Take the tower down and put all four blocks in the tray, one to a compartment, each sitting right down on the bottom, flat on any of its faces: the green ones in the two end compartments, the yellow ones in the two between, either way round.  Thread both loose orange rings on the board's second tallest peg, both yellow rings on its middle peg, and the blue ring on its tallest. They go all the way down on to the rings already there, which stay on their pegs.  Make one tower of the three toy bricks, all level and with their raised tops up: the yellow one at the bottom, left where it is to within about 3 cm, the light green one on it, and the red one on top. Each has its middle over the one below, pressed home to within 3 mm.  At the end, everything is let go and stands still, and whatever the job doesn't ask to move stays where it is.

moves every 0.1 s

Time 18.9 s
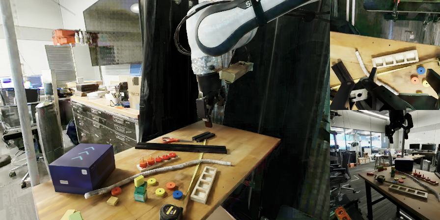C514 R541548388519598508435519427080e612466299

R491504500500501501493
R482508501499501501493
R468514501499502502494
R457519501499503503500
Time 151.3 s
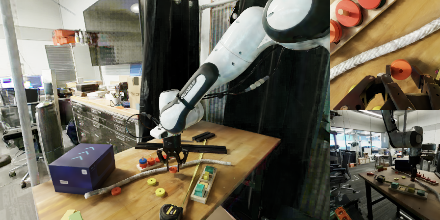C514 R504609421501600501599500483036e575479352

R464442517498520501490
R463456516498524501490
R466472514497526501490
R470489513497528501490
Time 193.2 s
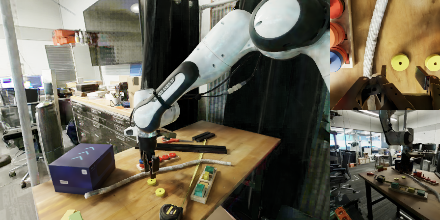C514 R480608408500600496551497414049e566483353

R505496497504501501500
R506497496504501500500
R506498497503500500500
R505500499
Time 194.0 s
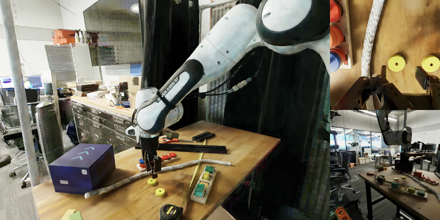C514 R482606407500600500550500414049e567481350

R497501501
R497501501
R497501501
R497501501
R498501501
R498501501
R498501501
R498501501
R498501501
R498501501
R499501501
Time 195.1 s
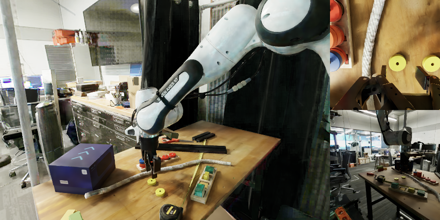C514 R481606407499600500551500414049e567481350

R499501500
hold
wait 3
R500505500
R499512501
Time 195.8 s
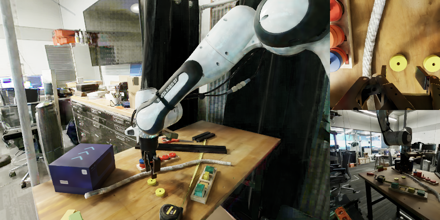C514 R481607407500600500551500414049e567482351

R499511501
R498514501
R498514502
R498513502
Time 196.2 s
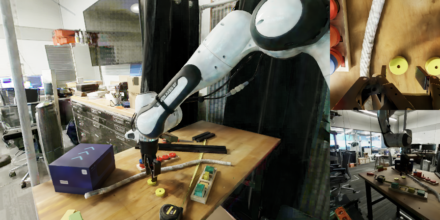C514 R481611407500600499551499414049e566483352

R498512503
R498511503
R498511503
R500509502
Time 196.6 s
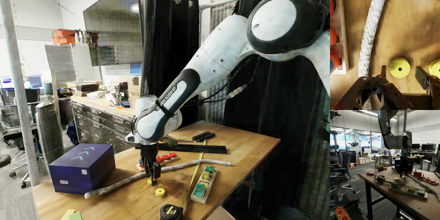C514 R481614407500600499552499414049e565484354

R501507501
R501504501
R501502501
R501501501
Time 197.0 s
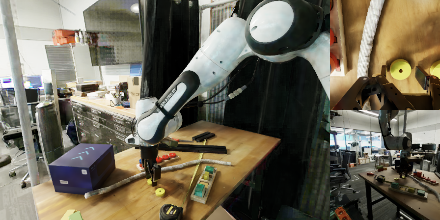C514 R481615407500600499552499414049e564485354

R501500501
R502501501
R502501500
R502501499
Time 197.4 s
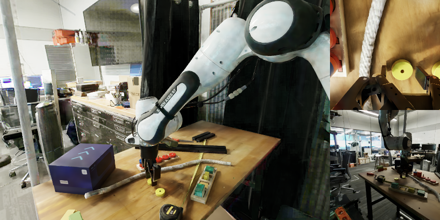C514 R481615407500600500551500414049e564485354

R502500499
R502500498
R502499499
R502499499
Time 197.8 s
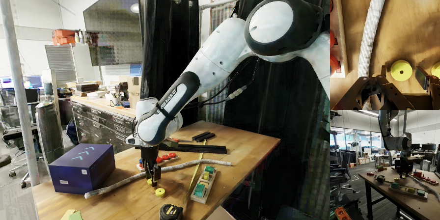C514 R481616407499600500551500414049e564485354

R501498500
R501498500
R501498500
R501498500
R501498500
R501498500
R501498500
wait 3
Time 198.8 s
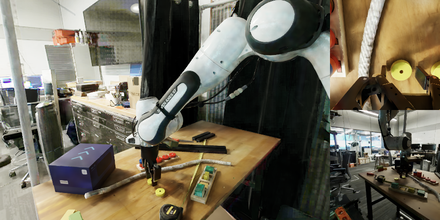C514 R481615407499600500551500414049e564485354

hold
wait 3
R500500500500500500460
R500500500500500500460
R500500500500500500460
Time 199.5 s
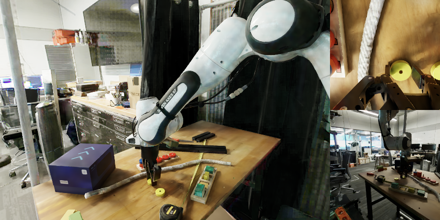C514 R481615407499600500551500414036e564485354

R500500500500500500462
R500501500500500500465
R500500500500500500465
R500500500500500500465
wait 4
R501494499
R502488498
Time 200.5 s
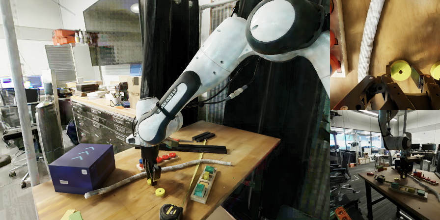C514 R481615407499600500551500414035e565484353

R502473507
R502460515
R503450530
R501444542
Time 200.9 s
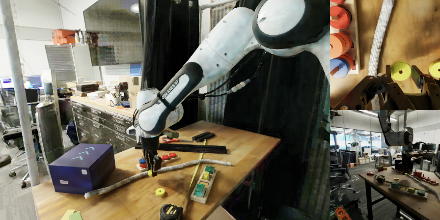C514 R482607411499600503550502413035e567482352

R499459549497499500490
R497476550496499500490
R496493546495498500490
R493504535495498500490
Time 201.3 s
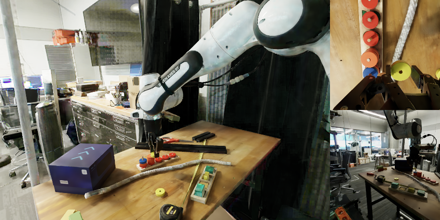C514 R485594426500600505549504413035e569482353

R491512531495498501490
R490514527495498501490
R491514525495498500490
R492512523495498500490
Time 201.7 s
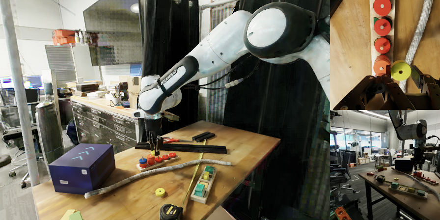C514 R484597434500600503548503413035e567487359

R492510520496497500490
R493508517496497501490
R494508515496497500490
R495507513497498500490
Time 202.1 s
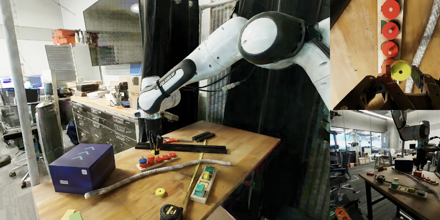C514 R484598439500600503549502413035e566490362

R495507513497498500490
R495508513497498500490
R495507511497497500490
R496507508497497500490
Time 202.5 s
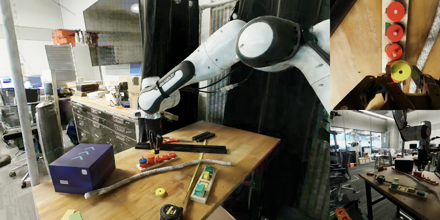C514 R484599441500600503548503413035e565491363

R496506506497497500490
R496505504497498500490
R496505504497498500490
R497504503497498500490
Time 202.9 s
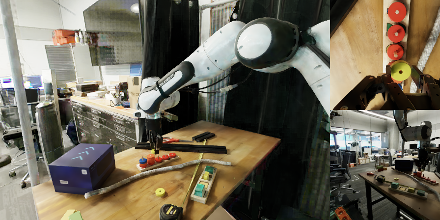C514 R484599442500600502549502413035e565492364

R496504503497498500490
R496503502
R496502501
R497500499
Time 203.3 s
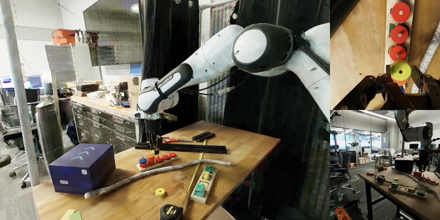C514 R483600443501600501551500414035e564494365

R498499498
R499498497
R500498497
R500499498
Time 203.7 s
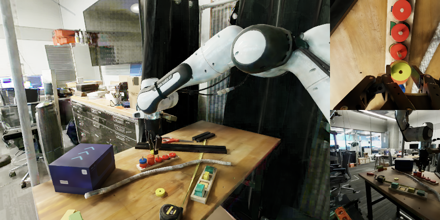C514 R482600443500600500550500414035e564495365

R501499498
R502499499
R502499499
R502499499
R502499499
R501499498
R501499498
R501499498
R502499499
R502499499
R502499499
R502499499
R502500499
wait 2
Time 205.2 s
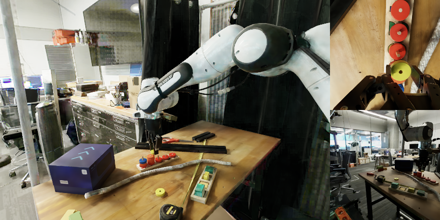C514 R483600442500600500550500414035e564494365

hold
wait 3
R502501502
R504503504
R505503504
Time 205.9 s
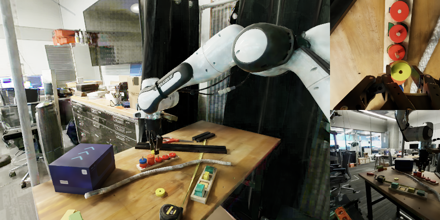C514 R484600442500600499550499413035e565494365

R506504505
R506504505
R506504505
R506504506
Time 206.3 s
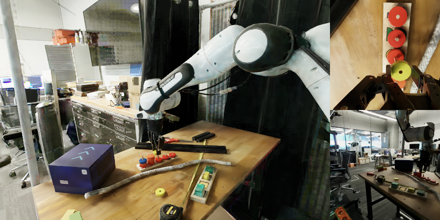C514 R486601443501600499549498413035e565494366

R506504507
R505504507
R502504506
R500503505
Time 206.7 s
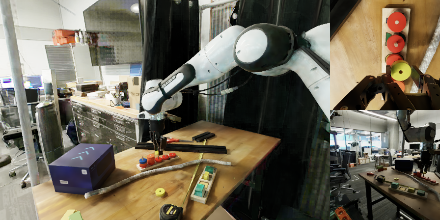C514 R488602444501600498549498413035e566494366

R498502504
R497502503
R497502504
R497502504
R498502503
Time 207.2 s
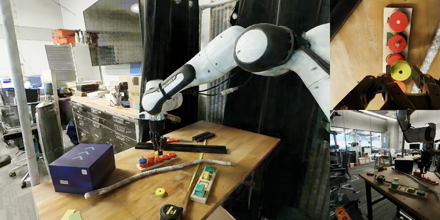C514 R488603444500600499550499413035e566494366

R499502502
R500502502
R500502501
hold
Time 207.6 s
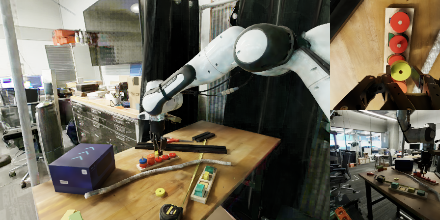C514 R488603445499600500550500414035e566494366

hold
R499502500
R499502500
R499502500
R499502500
R499502500
R499502501
R499502501
R499502501
R499503501
R499503501
R499503501
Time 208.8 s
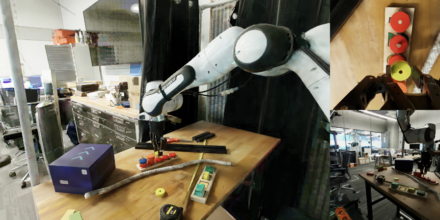C514 R487604445500600500550500414035e566494366

R500503501
R500502501
R500502501
hold
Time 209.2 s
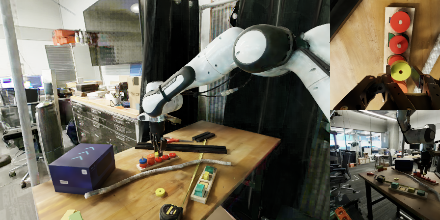C514 R487604445500600500550500414035e566494366

R499501501
R499501501
hold
R500501501
hold
R500501501
hold
R500501501
hold
R500501501
R500502501
hold
R500502500
R500502500
R500503500
R500505500
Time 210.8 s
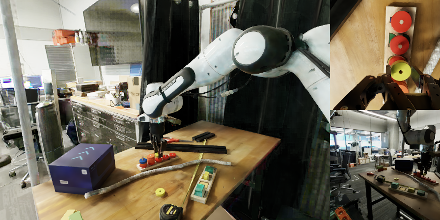C514 R487606445500600500551500414035e565495367

R499505501
R499505501
R499505502
R498505502
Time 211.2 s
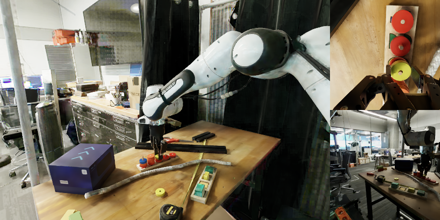C514 R488608445500600500551500414035e565496368

R498504502
R499503501
R499502500
hold
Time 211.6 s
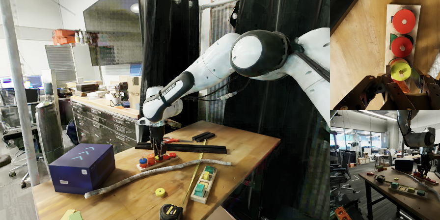C514 R487610445500600499551500414035e565497368

hold
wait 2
R500499500500501500514
R500500500500500500513
R500500500500500500513
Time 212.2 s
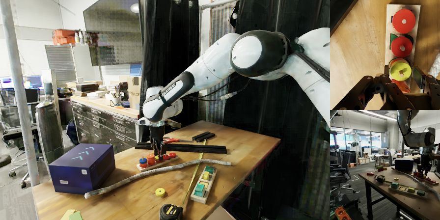C514 R487610445500600500550500414044e565497368

R500499500500500500509
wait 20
R501500498
R501500498
R501500498
R501500498
hold
hold
hold
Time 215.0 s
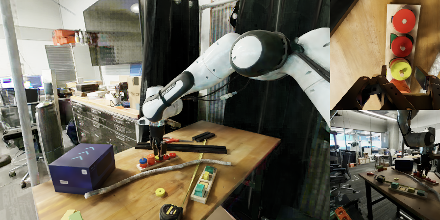C514 R487609445500600500550500414049e565497368

R501497499
R502494498
R502489498
R502484497
R502474485500500500510
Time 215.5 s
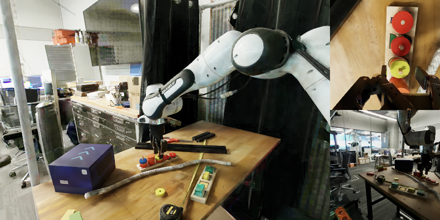C514 R488606445500600500550500414050e565495367

R502465473500500500510
R502466460500500501508
R502469450
R504477449
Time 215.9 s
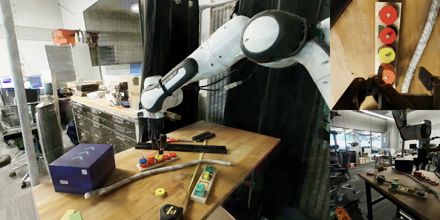C514 R487597436501600501551500414059e568488360

R505486447
R505492447
R504496449
R502501450
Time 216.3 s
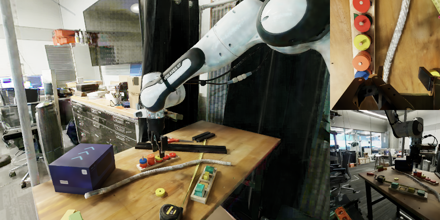C514 R489594422503600499551498414059e571480352

R502504450501501503500
R501505452501501503500
R500510453501501503500
R500514455501500504500
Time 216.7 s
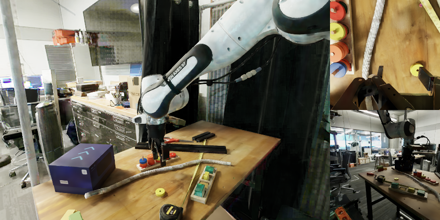C514 R490595409503600499550497414059e573476346

R499516458501500504500
R498513469501500504500
R497513476501501504500
R496512482501501504500
